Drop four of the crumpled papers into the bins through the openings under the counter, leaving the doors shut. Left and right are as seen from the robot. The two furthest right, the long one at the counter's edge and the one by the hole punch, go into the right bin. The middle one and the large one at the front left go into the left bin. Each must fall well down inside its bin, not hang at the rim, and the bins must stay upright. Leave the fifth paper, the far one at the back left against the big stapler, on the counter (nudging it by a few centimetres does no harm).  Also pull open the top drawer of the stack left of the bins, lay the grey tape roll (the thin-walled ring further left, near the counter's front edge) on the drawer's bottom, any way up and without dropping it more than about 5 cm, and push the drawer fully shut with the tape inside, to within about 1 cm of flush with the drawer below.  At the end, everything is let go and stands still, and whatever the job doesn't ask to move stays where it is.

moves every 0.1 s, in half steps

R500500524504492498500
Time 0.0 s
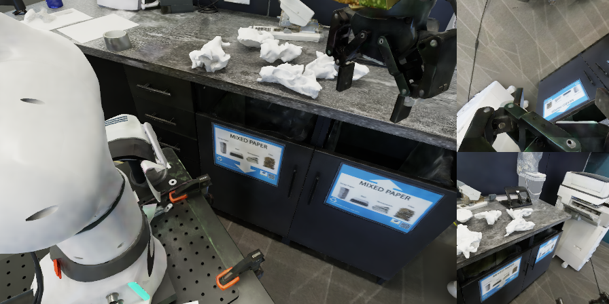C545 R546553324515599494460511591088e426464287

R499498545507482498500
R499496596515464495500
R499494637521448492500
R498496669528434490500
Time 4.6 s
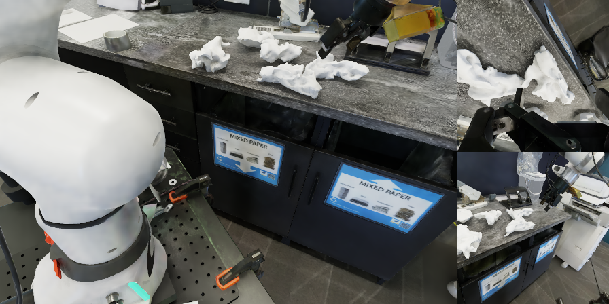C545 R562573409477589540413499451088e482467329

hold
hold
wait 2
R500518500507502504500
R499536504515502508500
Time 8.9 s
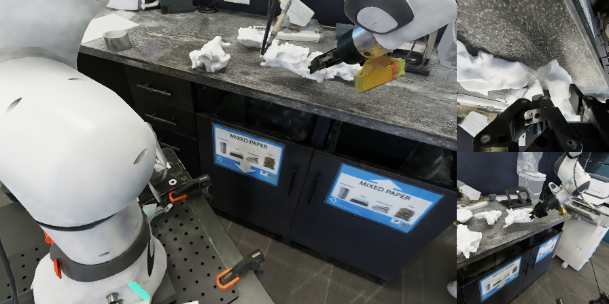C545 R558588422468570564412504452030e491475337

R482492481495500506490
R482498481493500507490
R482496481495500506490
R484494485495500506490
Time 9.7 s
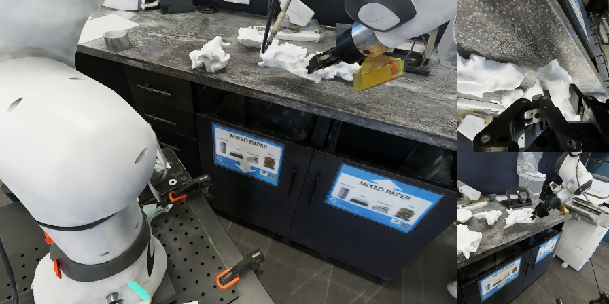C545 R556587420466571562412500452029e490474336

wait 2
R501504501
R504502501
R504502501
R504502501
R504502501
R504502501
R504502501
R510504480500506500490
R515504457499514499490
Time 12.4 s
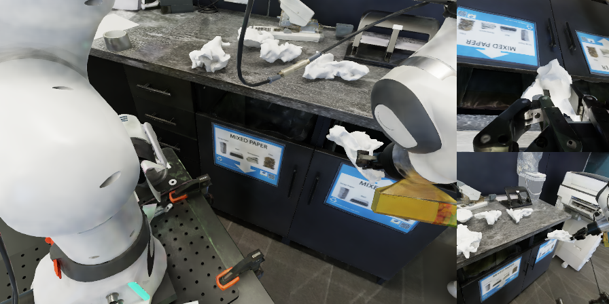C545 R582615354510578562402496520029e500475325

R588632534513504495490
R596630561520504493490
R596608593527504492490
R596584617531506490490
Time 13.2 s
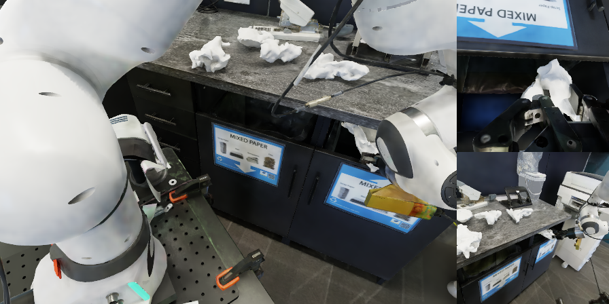C545 R602635384516559579403494524029e520503334

R588542629538508488490
R587544628539508487490
R576542604532508489490
R567538580526508489490
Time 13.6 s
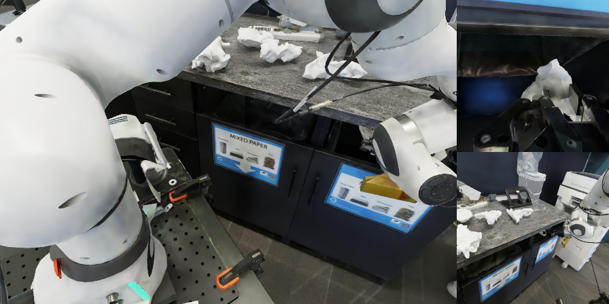C545 R611638403519544587403493525029e525516336

R550530546518508492490
R538520521512506492490
R529512504508506494490
R523508499505506494490
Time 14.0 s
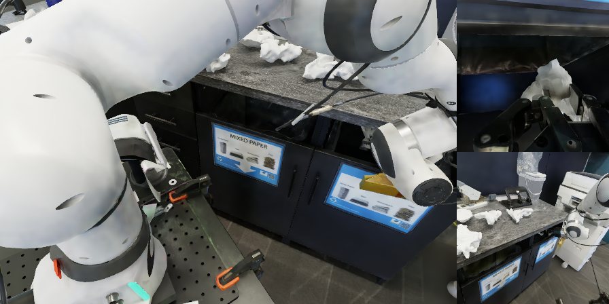C545 R615641407521541589403494525029e527523336

R518506498505506494490
R514506499504504496490
R510510498503504497490
R507510498
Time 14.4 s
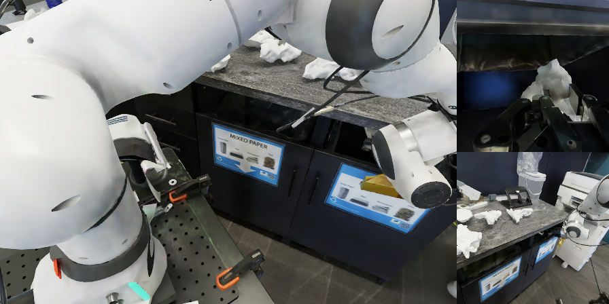C545 R616641407523538589404495527029e528524335

R504506498
hold
hold
hold
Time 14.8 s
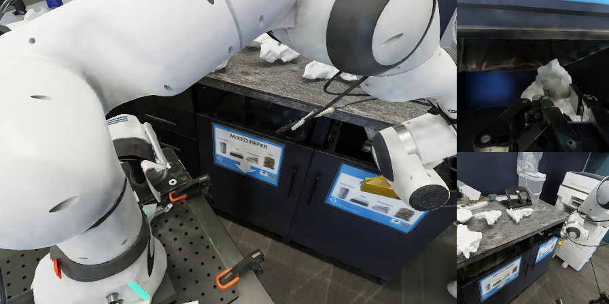C545 R617642407524538590404495527029e528525335

hold
hold
hold
R497500497499500501540
R497500497499500501540
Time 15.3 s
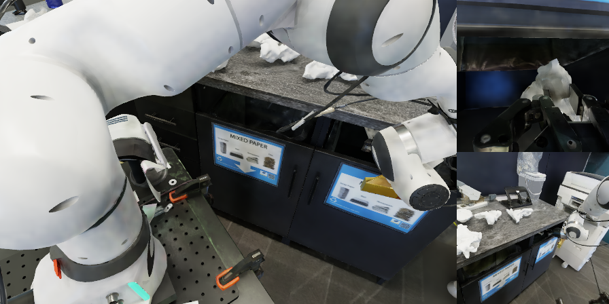C545 R617641407524538590404495527033e528525335

R496500496499500501540
R496500496499500501540
R482496473493500502540
R469492450489500503533
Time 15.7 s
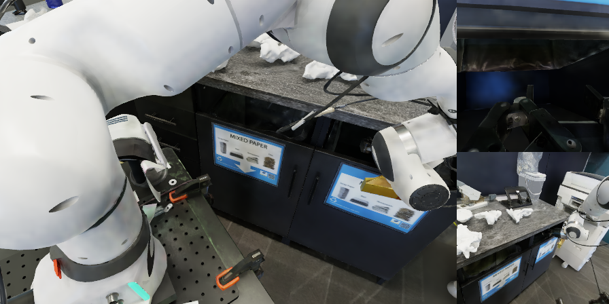C545 R617642406524539589404495528069e528524335

R443482405479500505524
R420468368471498508515
R398432353464498510506
R381400354459498512500
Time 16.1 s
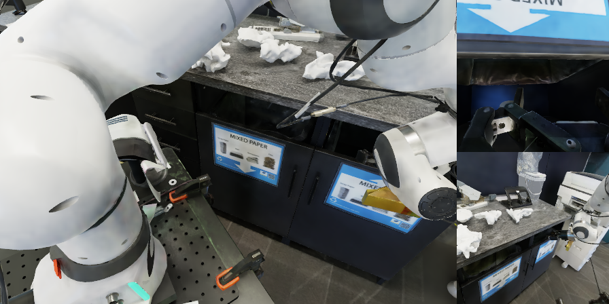C545 R610641390523551583404496529088e525513333

R379358395459496512500
R377328436461496510500
R384312478464498510500
R388306501465498512500
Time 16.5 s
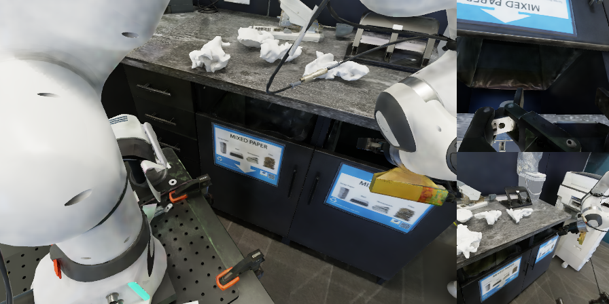C545 R599620381520567571404500527088e511488330

R395310518465500512500
R399316524464500513500
R408336535464502513500
R417356543462504514500
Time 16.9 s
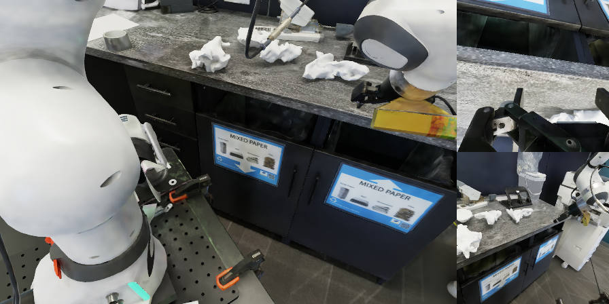C545 R589593388515580558403501524088e492471326

R432396538468506511500
R447430528474506511500
R461460516481508509500
R472476507482508508500
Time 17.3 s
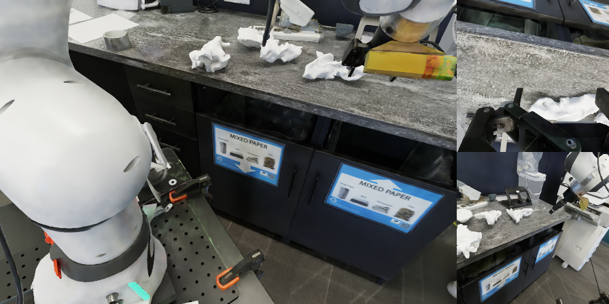C545 R582581396513587547403501525088e483466324

R465466530478512510500
R455448559475518510500
R438444592479532508500
R426448611485544508500
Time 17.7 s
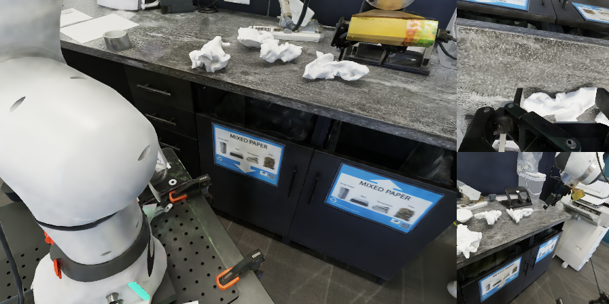C545 R576575406515592536406502533088e479465325

R426472605495556506500
R432490595501564501500
R441504582506568497500
R445514575507568495500
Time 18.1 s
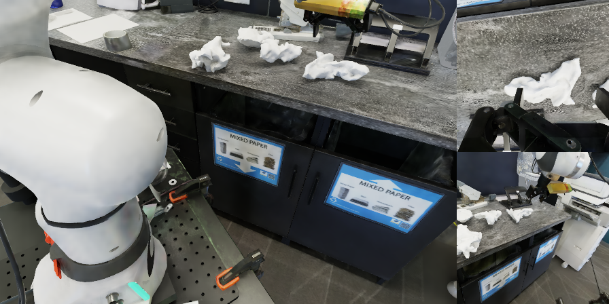C545 R565571424525592531419502559088e475465328

R450522573508568494500
R451524574508566494500
R460522564507558495500
R473516556507550495500
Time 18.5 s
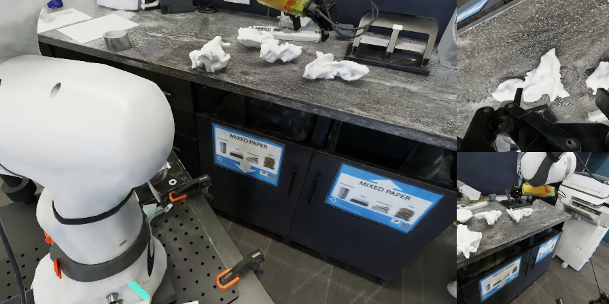C545 R555573436535590527439500579088e471466333

R494510533504534496500
R512506514501522496500
R521506498498514496500
R522504490497510497500
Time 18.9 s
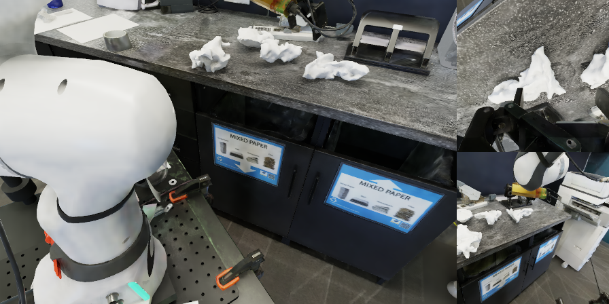C545 R553573440538589526447498585088e470467337

R518504489497508497500
R512504492497508497500
R508506494496506499500
R503506497
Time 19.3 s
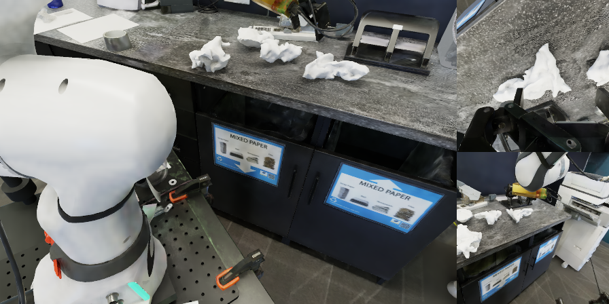C545 R555573440540589524449499586088e470467337

R501504499
hold
R501500496
R498498496
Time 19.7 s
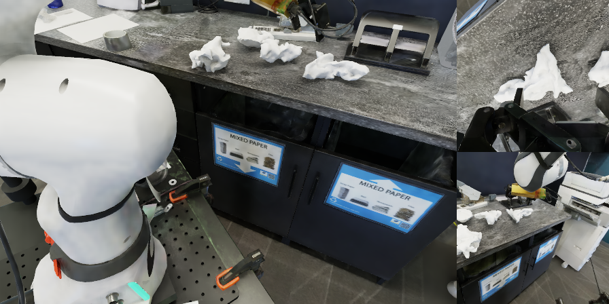C545 R555574440540589523450500586088e470468338

R498498496
hold
hold
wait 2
R501520501505500491500
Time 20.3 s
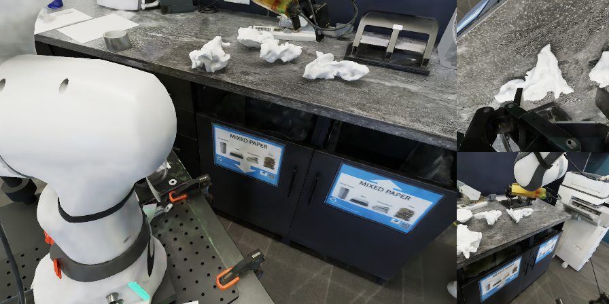C545 R556574439540589522450501587088e469468339

R506542503511500483500
R507570507520500472500
R508596510524498468500
R512608514524498468500
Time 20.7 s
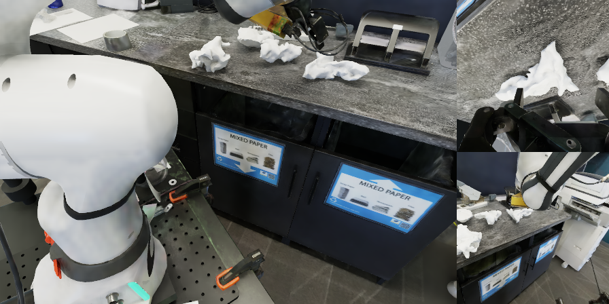C545 R558581439552581528451501587088e466472345

R519610520521498471500
R533596530516498477500
R543586536513496480500
R550568537509498487500
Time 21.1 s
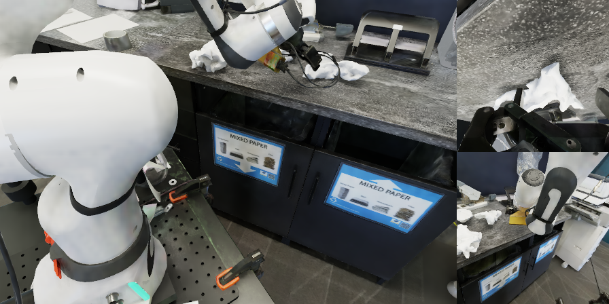C545 R560596441559574533451501587088e459484361

R553554537508498491500
R541534529508498494500
R528520523508498497500
R516512515508498500500
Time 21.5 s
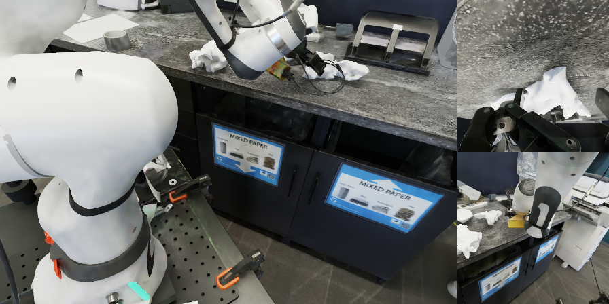C545 R565600444562571533451503587088e460492367

R509510511507498501500
R506508508507498501500
R505508507506498503500
R504510504506498503500
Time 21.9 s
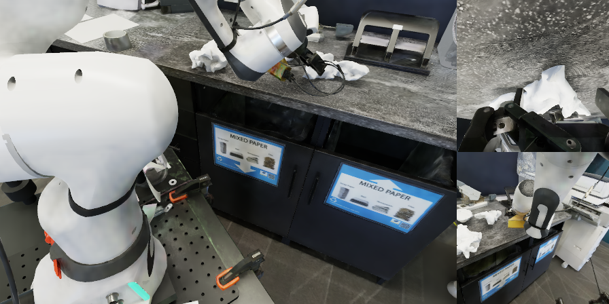C545 R565601445562570534450501587088e460493368

R503508503
R501504501
hold
hold
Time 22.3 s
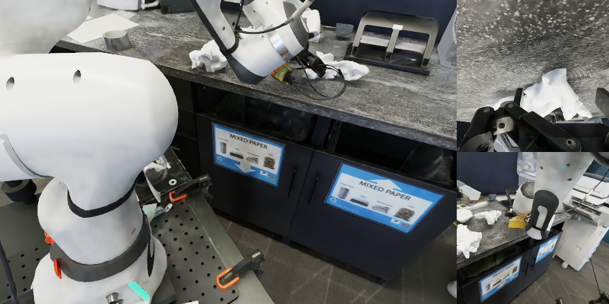C545 R566602445561570536450499587088e462494368

R499496501
hold
hold
hold
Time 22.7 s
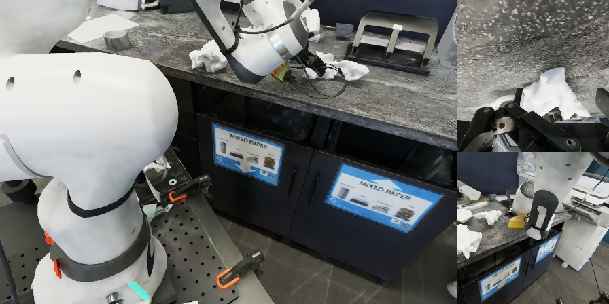C545 R566602446561570536449500586088e461494368

hold
hold
hold
R500500497500502500460
R500500497500502500460
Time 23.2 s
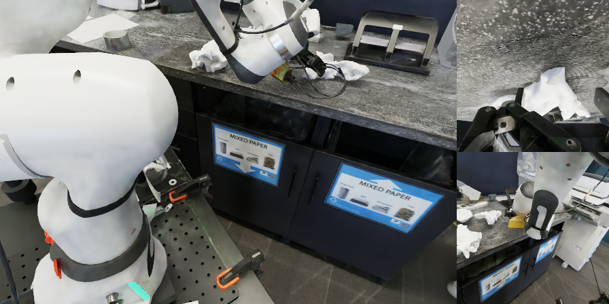C545 R566601446561570536450500586081e462494368

R500502497499502501460
R501502499499500501460
R501504499499500501460
R501504499499500501460
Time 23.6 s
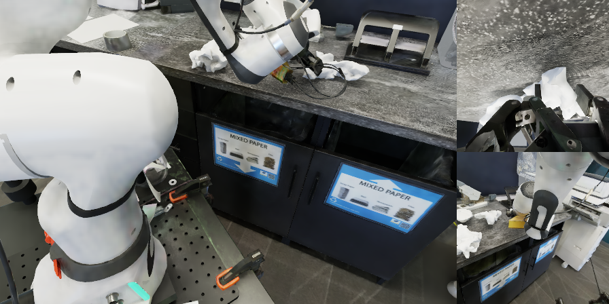C545 R566602446561570536450500586043e462494368

R501504501500500500460
R500504503500500500463
R499488499500500500471
R496470496500500500477
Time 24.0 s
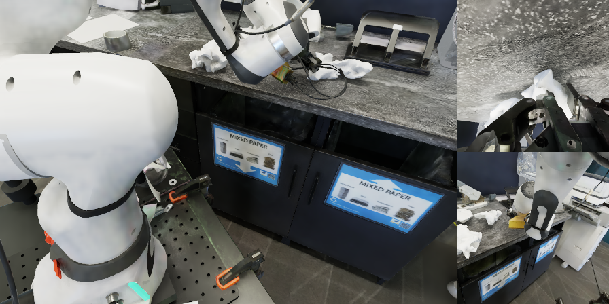C545 R566601445561570536450500586021e462493368

R489444482500500500480
R483420465499500501481
R474424454499502501481
R466440448
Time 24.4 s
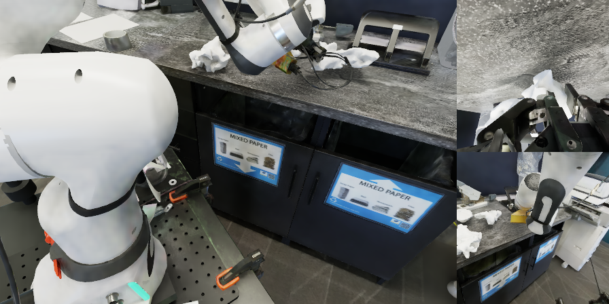C545 R567592444563568538449499586020e461488365

R465468455494502503490
R470490465493502505490
R478500474494502503490
R485500481494500503490
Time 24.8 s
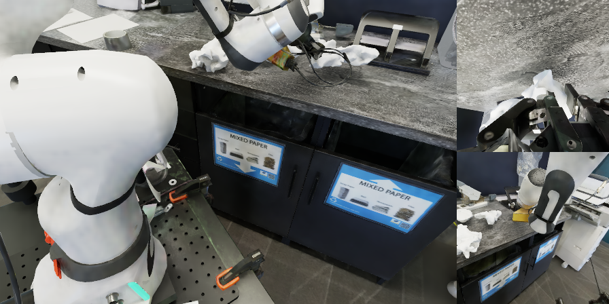C545 R564589441562569537450499586020e458484361

R489498485
R491496486
R491496489
R491496492
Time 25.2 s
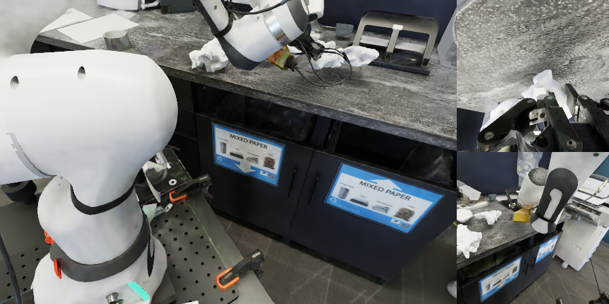C545 R564589439562570536449500586020e458483360

R494498495
hold
hold
hold
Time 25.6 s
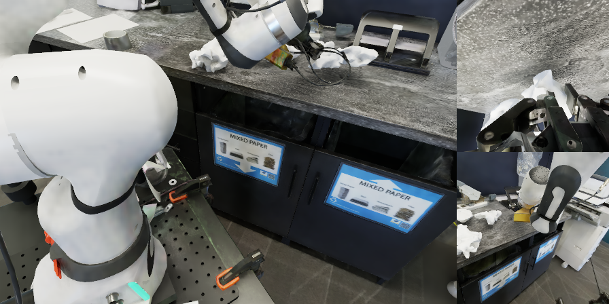C545 R563589439561571536449500586020e459482359

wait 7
R500486500495502509490
R498470496488502519490
R496450496486500530490
R494426497486498536490
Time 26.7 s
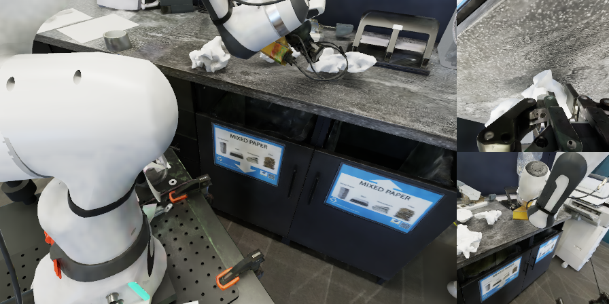C545 R562590437555578528452503588019e465477353

R495396493482494543490
R492382485477492549490
R489398482477470546490
R489422479479452541490
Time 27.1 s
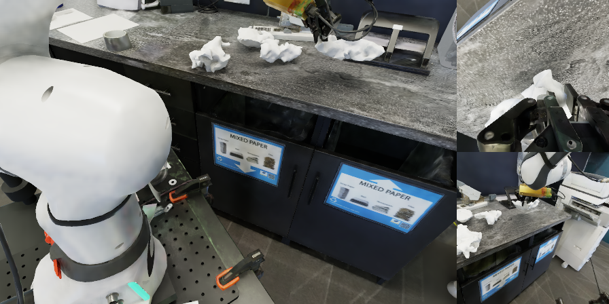C545 R563574434535592520446502584019e475468336

R499464477486434525490
R510494474492424515490
R514512475496418507490
R516514474499414504490
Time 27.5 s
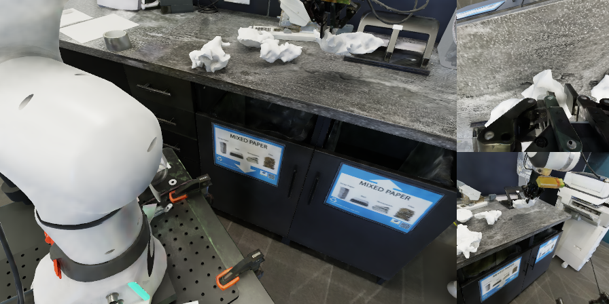C545 R564570429519595524419502558019e478467331

R517510472502414504490
R517506469503414503490
R518510435510426501490
R518516403518438498490
